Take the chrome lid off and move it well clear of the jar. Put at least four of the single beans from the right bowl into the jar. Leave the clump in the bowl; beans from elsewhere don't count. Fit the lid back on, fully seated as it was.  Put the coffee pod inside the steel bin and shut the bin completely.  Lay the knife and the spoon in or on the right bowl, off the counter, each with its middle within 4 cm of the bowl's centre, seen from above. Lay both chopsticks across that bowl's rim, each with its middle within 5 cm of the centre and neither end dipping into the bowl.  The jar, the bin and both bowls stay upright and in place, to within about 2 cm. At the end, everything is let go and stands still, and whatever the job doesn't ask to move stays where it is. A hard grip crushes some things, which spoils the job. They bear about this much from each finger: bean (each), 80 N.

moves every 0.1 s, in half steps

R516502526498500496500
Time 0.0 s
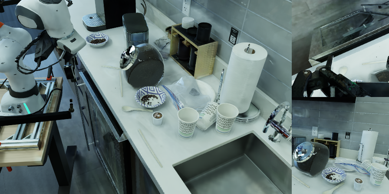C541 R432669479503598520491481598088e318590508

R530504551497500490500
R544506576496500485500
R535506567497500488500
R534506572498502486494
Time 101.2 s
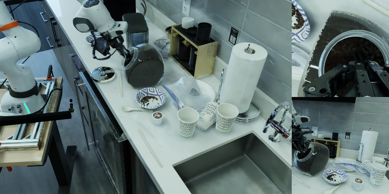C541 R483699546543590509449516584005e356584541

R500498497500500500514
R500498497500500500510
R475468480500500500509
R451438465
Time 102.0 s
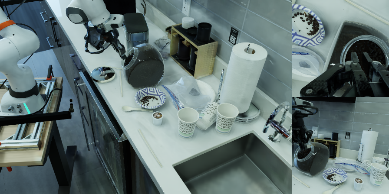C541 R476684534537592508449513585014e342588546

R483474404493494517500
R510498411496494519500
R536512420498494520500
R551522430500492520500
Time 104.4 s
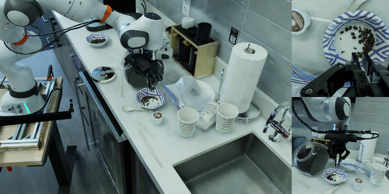C541 R509707503500600497443502582015e400594489

R520524527506498502500
R516520526506498502500
R511516525
R510514527
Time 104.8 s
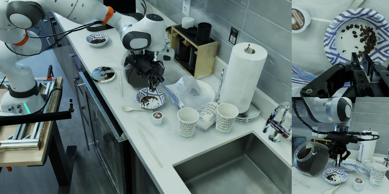C541 R511708503500600498443501582015e401595488

R507514527
R507516527
R507514525
R505510516
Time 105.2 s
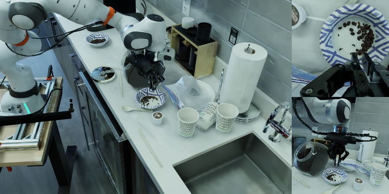C541 R511709506499600499442500581015e403596488

R504506508
R504502501
hold
hold
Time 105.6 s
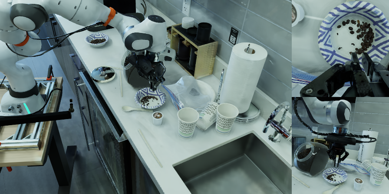C541 R512710506499600500442499581015e404597487

hold
hold
hold
hold
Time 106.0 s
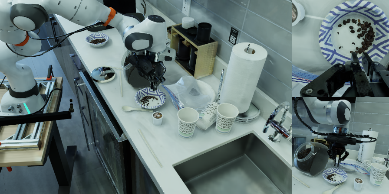C541 R512710506500600500442500581015e404597488

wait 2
R487510491490494510500
R477520481483488520500
R468530472473482530500
R471532469471478533500
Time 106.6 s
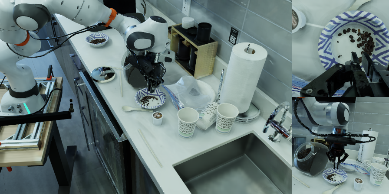C541 R509712505493600494439501579015e405598489

R475534467470478535500
R479534465471478536500
R488526472480484527500
R496526478486488519500
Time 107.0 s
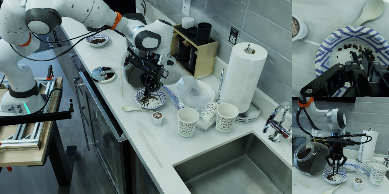C541 R504717501479595477431502573015e412603491

R500524480491490516500
R497522480493492512500
R497520483495492511500
R498518486495492511500
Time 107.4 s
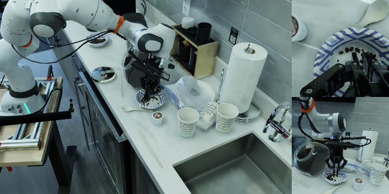C541 R504721500476594475430501571015e415605491

R498516486493492510500
R498516486493494510500
R498514489494494508500
R498510489497496508500
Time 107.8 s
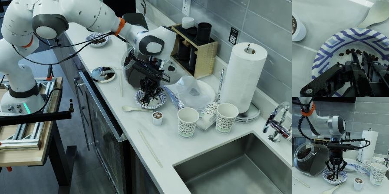C541 R503724499474592472429501570015e417607492

R500504490497496508500
R501500488498496506500
R500498490496496505500
R500498490496496505500
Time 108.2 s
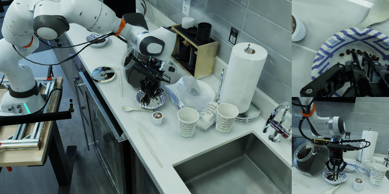C541 R503724499473592472429501570015e417608492

R500498490496496505500
R500498493499496504500
R501500496
hold
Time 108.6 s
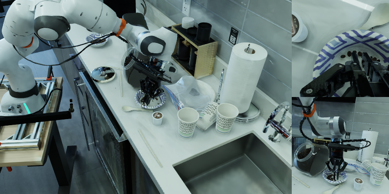C541 R503724498472591471428500569015e418608492

hold
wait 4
R497506500
R497512500
R497512500
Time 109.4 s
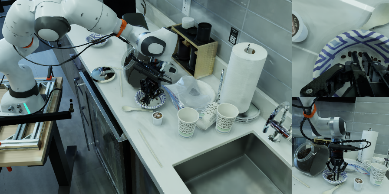C541 R503724498472591471427499569015e418609491

R497516500
R497518500
R500518500
R502518501
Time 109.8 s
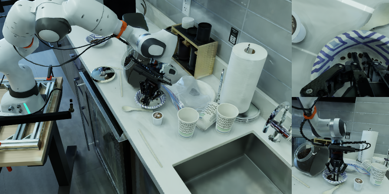C541 R503726498471591471427499568015e419610491

R502516501
R503514502
R505510504
R505508504
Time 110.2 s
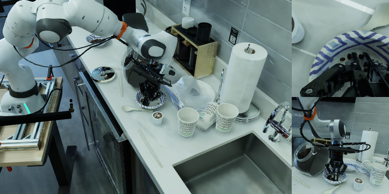C541 R502727498470591470427498568015e419610491

R505506504
R506506502
R503506502
R500504503
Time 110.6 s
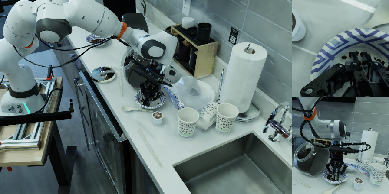C541 R503728498472591471427499568015e419610491

R499504502
R496502502
R494502501
R494502501
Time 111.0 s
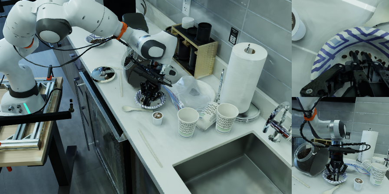C541 R504728498472591471427500569015e419610491

R494502501
R494502501
R494502501
R494500501500500500486
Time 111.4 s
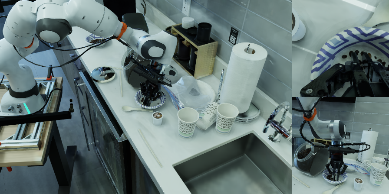C541 R504728498472591471427500569013e419610491

R494500501500500500486
R494500501500500500489
R496500499500500500494
R497500500500500500494
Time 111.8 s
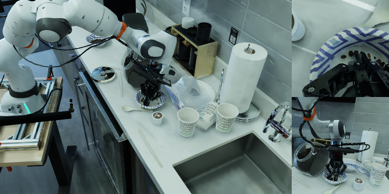C541 R503728498472591470427500569007e419610491

R498500499500500500493
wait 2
R496458499
R492416501
R468384514506504492493
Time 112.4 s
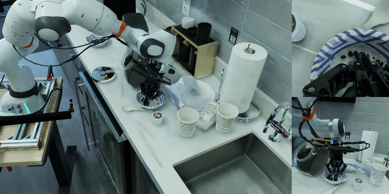C541 R503725498473592470428501569007e417607492

R442360525511506481493
R414358534516504475493
R394366534516504467493
R378378535515504466493
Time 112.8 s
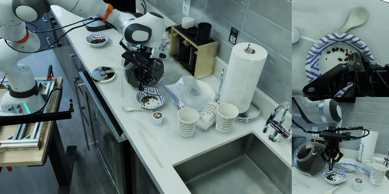C541 R495708505484597482432502573007e399592498

R374384534513504462493
R380392539509504460493
R393392541509506454493
R418394549504506451494
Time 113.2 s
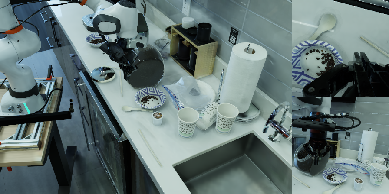C541 R480700513496600495437502578007e376581517

R436400560505504449493
R455422559505500459493
R472448576508498461493
R489468591514498463493
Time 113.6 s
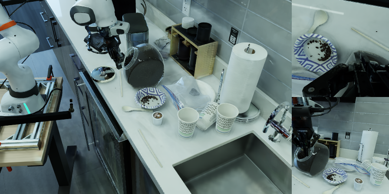C541 R472689519518598496444513582007e350582535

R499480586514496471493
R508490595517496470493
R518496602519496467493
R520496589517496473493
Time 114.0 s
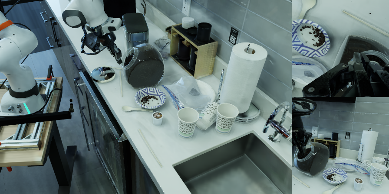C541 R472688531537593503451517585007e341584536

R525510585511494481493
R534520579507492490493
R540526581506492495493
R536522573508492499493
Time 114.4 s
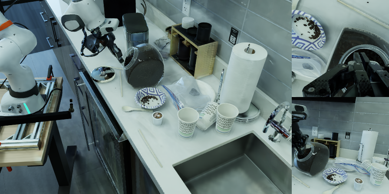C541 R474692536543590504452520586007e342583534

R538520567509492501493
R541516559509492501493
R544514559507492500493
R544512559507492500493
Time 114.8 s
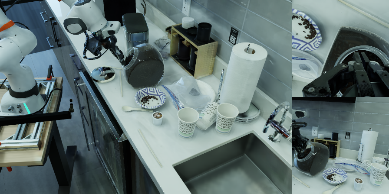C541 R476695538544590504453519586007e348582533

R542508558506492502493
R540506557506492502493
R540504554506492502493
R540504554506492502493
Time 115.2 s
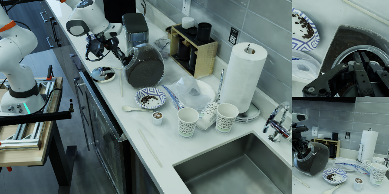C541 R478698540544590504453519586007e352581532

R537502551506490502493
R535498550506490502493
R531494550506490502493
R527490547506492502493
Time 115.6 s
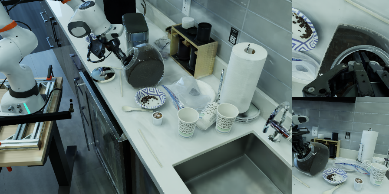C541 R479700540544590505453518586007e356581531

R526488546503492502493
R526488546503492502493
R523490539503492502493
R516494529505494504493
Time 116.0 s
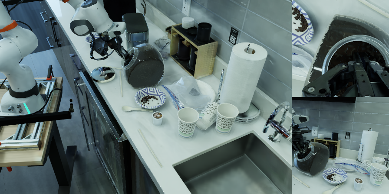C541 R482698545544590507450518585007e358581531

R508496513
R502500504
hold
R496500495
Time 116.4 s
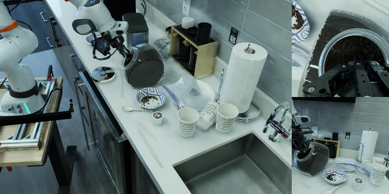C541 R483698547543590509450515585007e359581530

R496500495
R496498495
R496498495
R496498495
